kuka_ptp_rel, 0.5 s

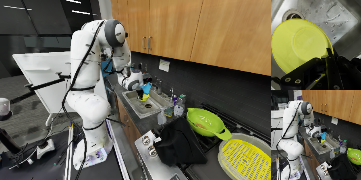R joints 26 15 7 -145 20 179 -115, 461 262 218, 25 18 -95, -76 -57 -31, 4. Camera 38 -426 760, 40 78 -47, 88 -48 -4

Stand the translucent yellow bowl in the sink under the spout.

PTP_REL {A1 0.40, A2 10.63, A3 1.03, A4 5.19, A5 -1.51, A6 5.60, A7 1.13}
GRIP(0.0)
